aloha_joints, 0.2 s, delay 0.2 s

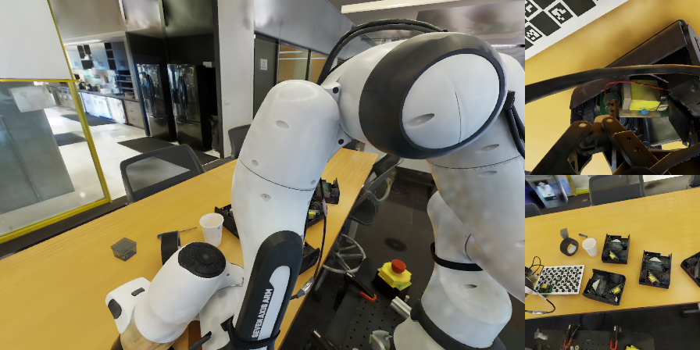R joints 40 36 3 -126 -20 198 5, 439 505 73, 31 48 -82, -84 54 0, 49. Camera 117 462 603, 59 -68 -42, -74 -67 4
[0.707, 0.632, 0.053, -2.202, -0.351, 3.452, 0.093, 0.58]

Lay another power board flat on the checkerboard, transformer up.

[0.713, 0.650, 0.046, -2.186, -0.350, 3.456, 0.095, 0.58]
